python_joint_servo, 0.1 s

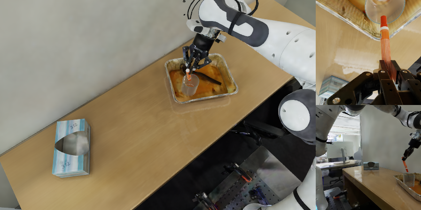R joints -39 35 21 -78 13 94 -125, 624 -158 215, -10 49 -87, -98 -20 0, 15. Camera 280 311 974, 35 -30 -89, -64 -77 1
arm.servo_j([-0.682, 0.615, 0.368, -1.365, 0.228, 1.646, -2.187])
arm.gripper.move(0.015)

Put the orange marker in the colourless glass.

arm.servo_j([-0.689, 0.619, 0.362, -1.334, 0.216, 1.620, -2.192])
arm.gripper.move(0.000)
